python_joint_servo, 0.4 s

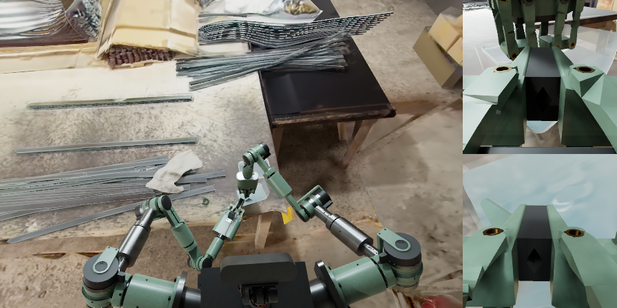R joints 155 -105 -98 -49 11 110 39, 477 -37 28, -1 0 -100, -5 -100 0, 0. L joints 24 92 49 -99 27 104 -138, 414 -3 79, 85 -51 -12, -52 -86 1, 0. Camera -117 48 1321, 55 -1 -84, -6 -100 -2
right.servo_j([2.710, -1.840, -1.714, -0.860, 0.192, 1.916, 0.676])
right.gripper.move(0.000)
left.servo_j([0.422, 1.613, 0.851, -1.732, 0.469, 1.820, -2.416])
left.gripper.move(0.000)

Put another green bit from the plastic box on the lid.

right.servo_j([2.707, -1.812, -1.761, -0.863, 0.247, 1.912, 0.691])
left.servo_j([0.421, 1.613, 0.851, -1.732, 0.468, 1.821, -2.417])
